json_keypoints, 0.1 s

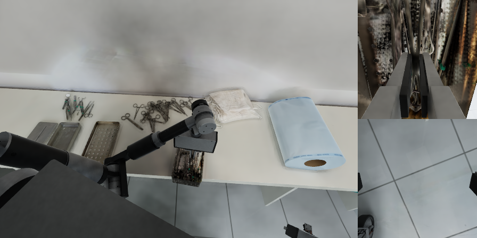R 466 -430 -210, 34 1 -94, 0 -100 -1, 82. L 481 118 68, -1 -1 -100, 27 -96 1, 5. Base. Head 25 50. Camera 139 34 723, 58 26 -77, 43 -90 2
{"right": {"points": [424.6, -430.9, -97.6, 465.8, -379.4, -210.0, 465.6, -481.2, -210.7]}, "left": {"points": [481.8, 119.2, 187.6, 484.1, 106.0, 67.7, 477.1, 130.4, 67.6]}, "base": [0.0, 0.0, 0.000], "head": [0.435, 0.870]}

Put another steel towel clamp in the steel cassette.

{"right": {"points": [424.8, -430.6, -97.7, 466.0, -379.1, -210.2, 465.8, -480.9, -210.8]}, "left": {"points": [484.5, 121.3, 180.0, 487.2, 111.1, 60.0, 481.6, 131.0, 60.0]}, "base": [0.0, 0.0, 0.001]}
